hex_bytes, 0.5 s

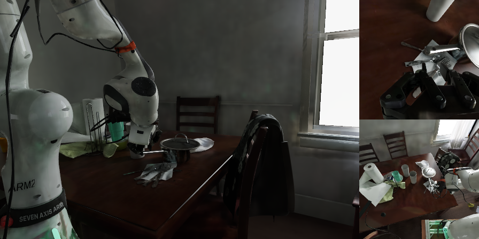R -150 299 895, -15 76 64, 80 -28 52, 35. Camera 430, -1 20 98, 100 5 0

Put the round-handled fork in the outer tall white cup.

57E76B86768E7DCC489BC
